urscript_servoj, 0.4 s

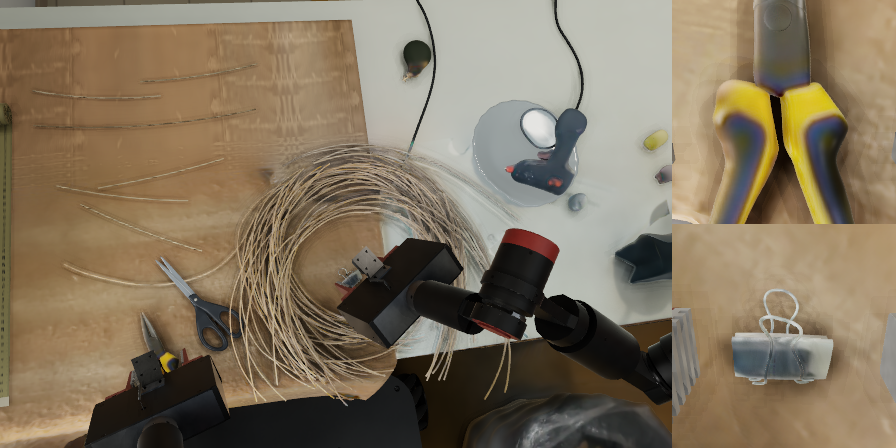R joints 147 -80 -143 -91 44 94 23, 407 -92 41, 35 25 -90, 59 -81 0, 51. L joints -76 -110 154 -120 52 113 -49, 313 191 38, 42 12 -90, 28 -96 1, 62. Camera 292 71 792, 25 -18 -95, -14 -98 15
servoj([2.5708, -1.3988, -2.4916, -1.5964, 0.7594, 1.6333, 0.3958]) # right
rq_move(69) # right
servoj([-1.3247, -1.9231, 2.6837, -2.0953, 0.9136, 1.9729, -0.8521]) # left
rq_move(29) # left

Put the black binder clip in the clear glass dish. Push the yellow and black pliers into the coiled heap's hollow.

servoj([2.5486, -1.4044, -2.4819, -1.5806, 0.7424, 1.6216, 0.3777]) # right
servoj([-1.2851, -1.9511, 2.6468, -2.0782, 0.9422, 1.9145, -0.8141]) # left
